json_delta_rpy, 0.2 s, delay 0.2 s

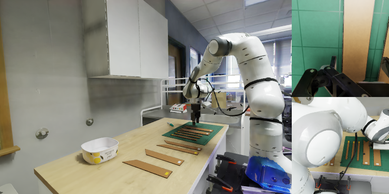R 411 -351 49, 1 -1 -100, 5 100 -1, 75. Camera 49 797 362, 60 -80 -7, -80 -60 -4

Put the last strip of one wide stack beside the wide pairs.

{"arm": {"position": {"x": 1.2, "y": 29.7, "z": 0.0}}}
